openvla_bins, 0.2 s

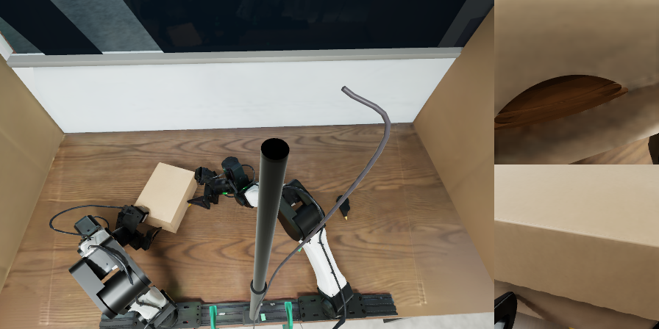R -193 92 1023, -96 13 26, 3 -83 56, 88. L -330 195 966, 45 -25 86, 83 48 -29, 89. Camera 1008, 1 -56 -83

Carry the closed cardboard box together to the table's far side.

115 124 130 128 121 120 240 119 131 126 127 121 117 241
